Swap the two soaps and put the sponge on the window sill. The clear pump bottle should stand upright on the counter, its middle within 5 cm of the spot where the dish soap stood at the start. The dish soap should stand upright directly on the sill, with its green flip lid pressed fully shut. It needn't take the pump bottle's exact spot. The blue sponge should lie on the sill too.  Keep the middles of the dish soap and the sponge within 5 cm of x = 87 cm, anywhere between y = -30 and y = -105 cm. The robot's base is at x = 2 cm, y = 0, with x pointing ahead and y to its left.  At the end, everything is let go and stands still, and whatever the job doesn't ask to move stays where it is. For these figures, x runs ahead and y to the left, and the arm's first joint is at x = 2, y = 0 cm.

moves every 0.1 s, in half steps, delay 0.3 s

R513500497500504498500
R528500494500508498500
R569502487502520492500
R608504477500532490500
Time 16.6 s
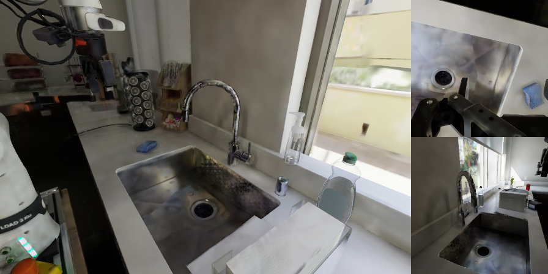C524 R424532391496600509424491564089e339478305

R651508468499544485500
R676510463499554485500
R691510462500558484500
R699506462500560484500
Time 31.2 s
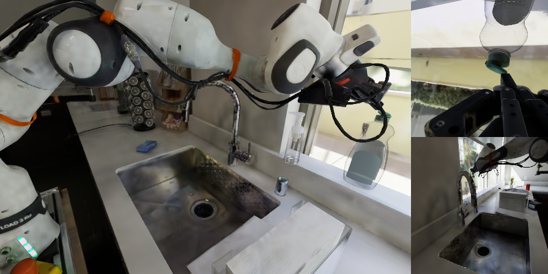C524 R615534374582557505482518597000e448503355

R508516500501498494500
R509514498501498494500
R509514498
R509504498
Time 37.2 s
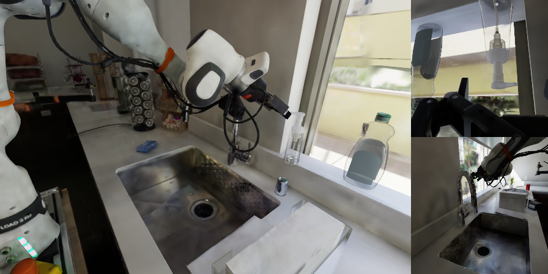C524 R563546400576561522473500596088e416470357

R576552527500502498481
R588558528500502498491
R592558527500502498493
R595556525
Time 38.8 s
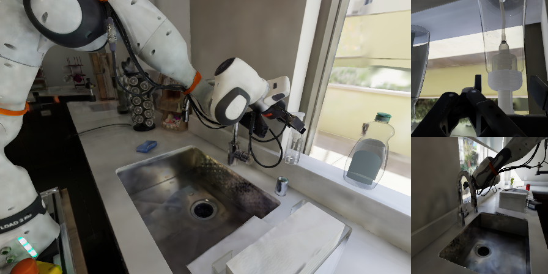C524 R581562407577560521473501596060e434486364

hold
hold
hold
hold
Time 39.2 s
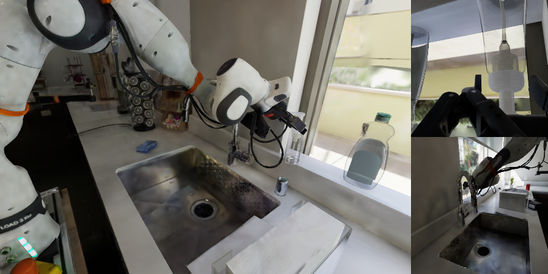C524 R582562407577561521473500596060e435487364

R496500499500498500460
R496498499500498500460
R497498497500498500460
R497498497500500500460
R497496497500500500462
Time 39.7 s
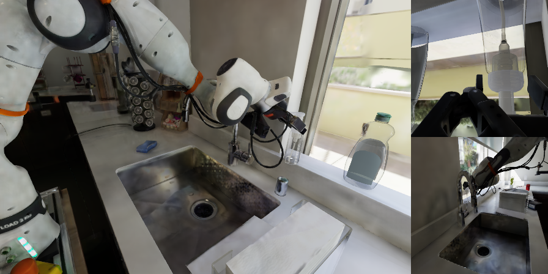C524 R582562407576561522473500596053e435487364

R496498499500500500463
R496498499500500500463
R496498499
R495484497
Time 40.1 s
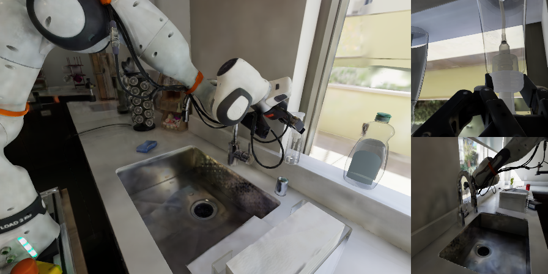C524 R582562407576561522473500596037e435487364

R495470497
R492454488
R490438479500502500490
R483446449500508500490
R476462423500512500490
R474488388500518500490
R475506365500522500490
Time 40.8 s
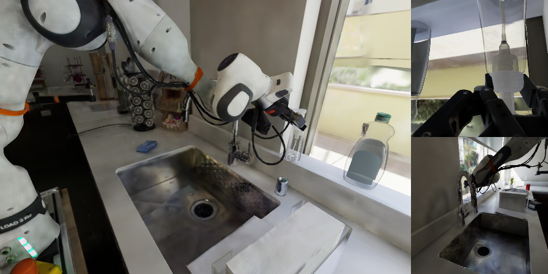C524 R583558406577561521473500596037e434485363

R500526363500528498490
R525538368501532496490
R555552383503534495490
R580562399504534493490
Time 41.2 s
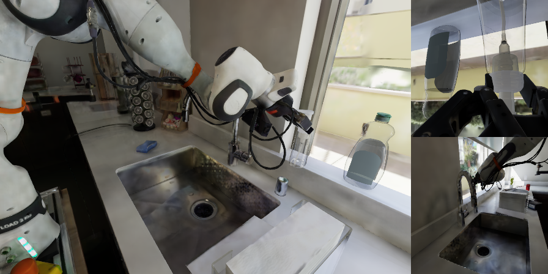C524 R581557390577562514481501598037e431481360

R597568415502532490490
R607568423502532490490
R591574449500524490490
R574580469500518490490
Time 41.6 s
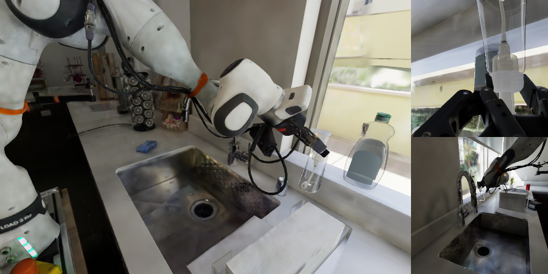C524 R585566369577564501498501600037e434485361

R553568491500510490490
R538550502500506490490
R529526508501504488490
R523508507501502488490
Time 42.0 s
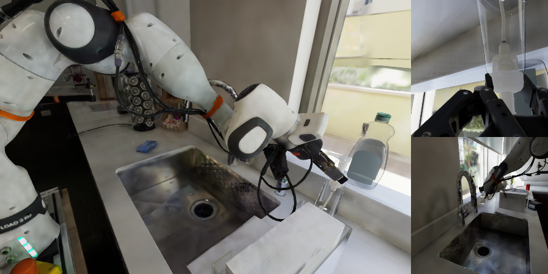C524 R593580359576564492509501600037e443497364

R521498505501502488490
R518496502500502490490
R518496502502502490490
R518496502502502492490
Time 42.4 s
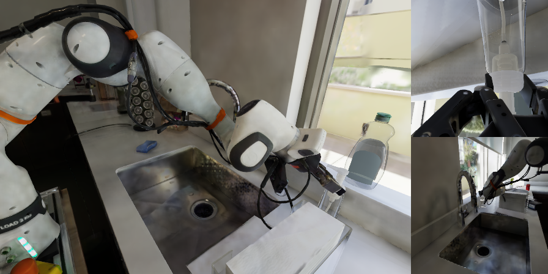C524 R595588360577564491510501599037e446503366

R518496502502502492534
R516496502502502492534
R516496502502502492534
R516496502502502492526
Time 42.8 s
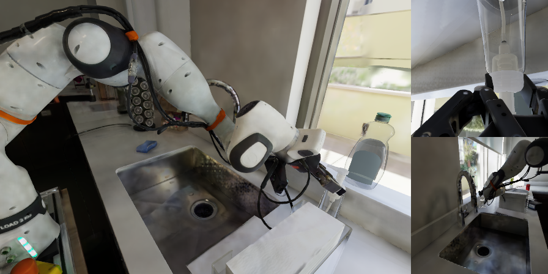C524 R595588360577563492510501599037e446504366

R514500501499502494517
R510502500499502496508
R508502500
R503500503
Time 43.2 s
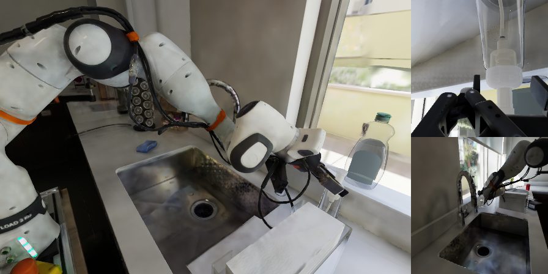C524 R596587360578562492511500599067e447504366

hold
hold
R496498499
R497500497
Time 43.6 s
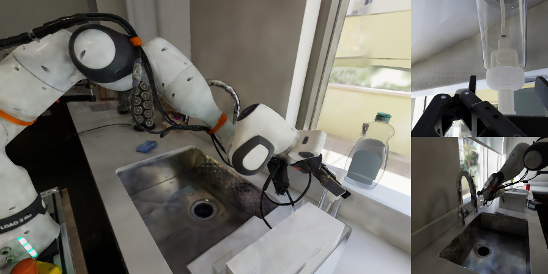C524 R597588360579561491512500599071e447507367

R497500497
R497500497
R496500499
R496502499
R496502499
R496502499
R496502499
R496502499
R496502499
R496502499
R496500499
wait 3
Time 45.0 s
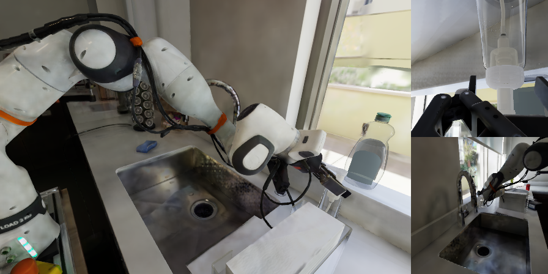C524 R597588360579560491512500599071e447506367

R485490501
R475482503501498504500
R445458508501496506510
R417436514502492511510
R380422523502488519515
R353418527502486527507
R327434533501486543506
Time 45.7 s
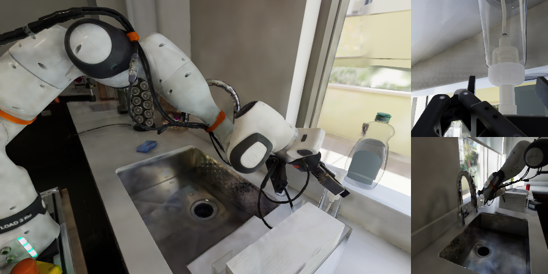C524 R594586359578561491512500599077e445502367

R309450540500486555500
R302466544501486562500
R302476542500486564500
R300486542501484562500
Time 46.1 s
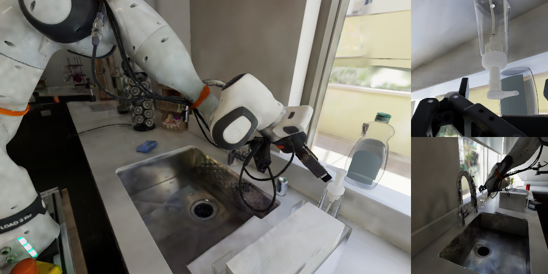C524 R579575363570571495508500600088e433485363

R300490542499482559500
R299498548497476552500
R298502553496472546500
R298510562495464534500
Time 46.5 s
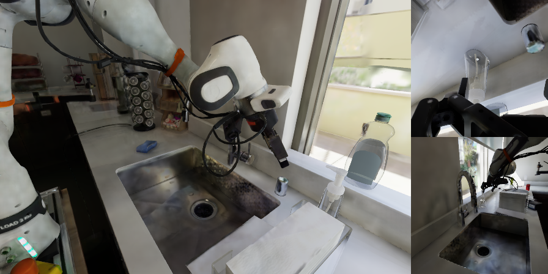C524 R551572370544590499502500600089e416470358

R299516568496460526500
R300522572496456520500
R300524572496454518500
R304522573497454516500
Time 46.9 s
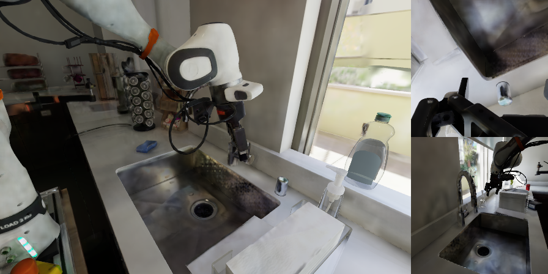C524 R523572379523597501489502599089e403463351

R305522574497452514500
R314520580497452512500
R321522587498452510500
R332524600498452508500
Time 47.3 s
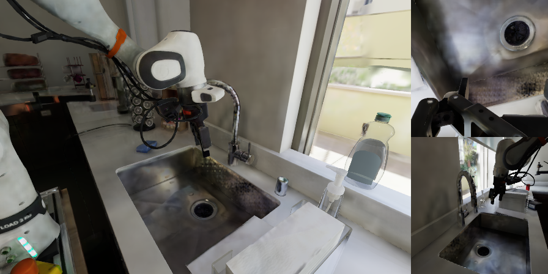C524 R494577391512599502467502594089e390459344

R340526610498452508500
R356528624499452506500
R367532637501452506500
R382534652503454505500
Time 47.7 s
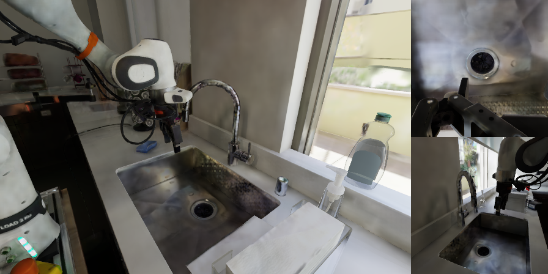C524 R467582405506600502446502584089e382458339

R396540663503454503500
R412546675504454501500
R422550686504454501500
R428552695504456501500
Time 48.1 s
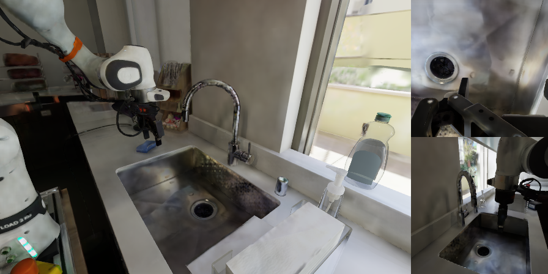C524 R445585424504600502427501568089e381458342

R431554700502456502500
R438552689502460502500
R445550676502464502500
R463542641502472502500
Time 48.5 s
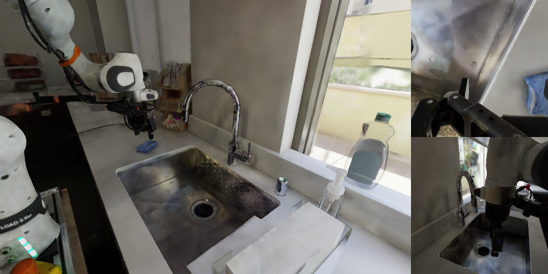C524 R430590447504600505413501549089e385459355

R478534610503480503500
R496524573502488502500
R506514548502494500500
R507508534
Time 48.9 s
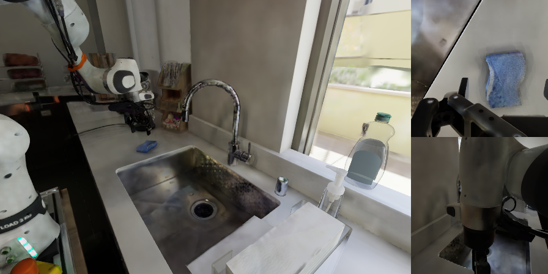C524 R419595468503600505406501534089e388464370

R507506526
R505506524
R505506524
R503506521
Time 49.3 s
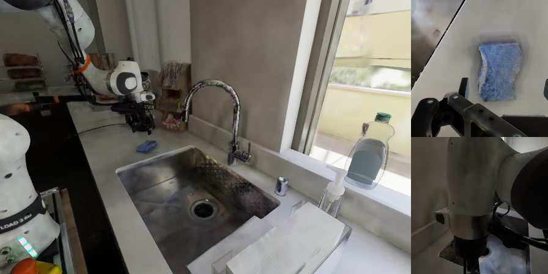C524 R419597473502600505405501531089e389466375

R503506515
R502506509
R502502502
hold
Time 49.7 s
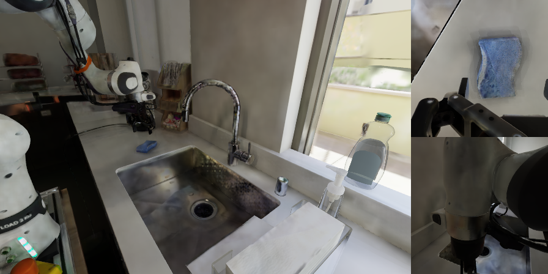C524 R419597475503600506405501530089e390466376

hold
hold
hold
hold
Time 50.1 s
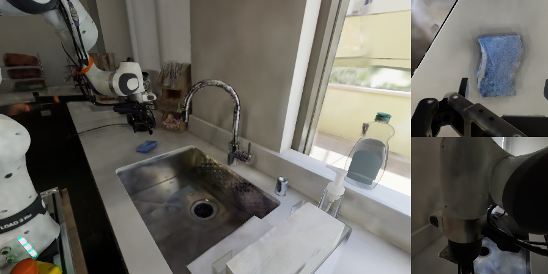C524 R420598476502600506405501530089e390467378

R498498498
R498498498
R498498498
R499498496
R498512498
R500526500
R502556502
R501584506
R502606509
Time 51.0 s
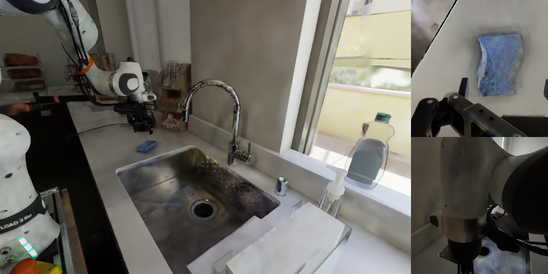C524 R420598476502600506405500530089e390467378

R504616511
R504602511
R505584513
R507552516
